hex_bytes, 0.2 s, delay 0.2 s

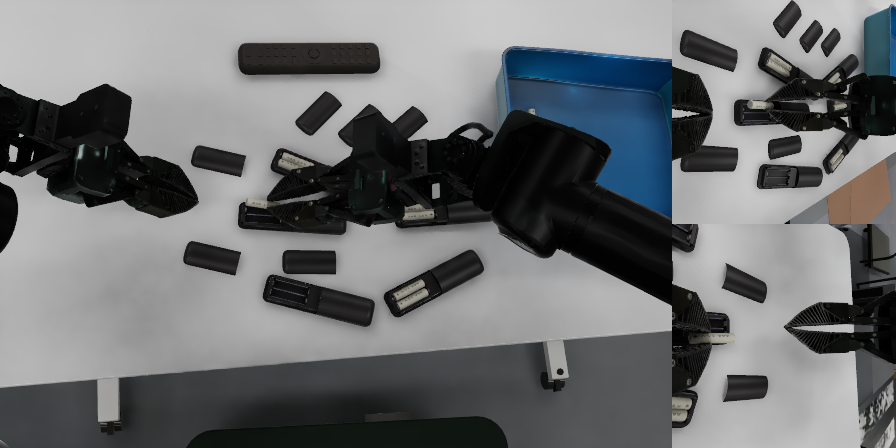R 47 842 312, -80 60 2, 3 1 100, 9. L -62 819 302, 73 68 -2, -2 0 -100, 0. Camera 872, 14 94 32, 99 -14 0

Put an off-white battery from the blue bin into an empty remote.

7F08007EA800800800F5C800800800800800800FFF
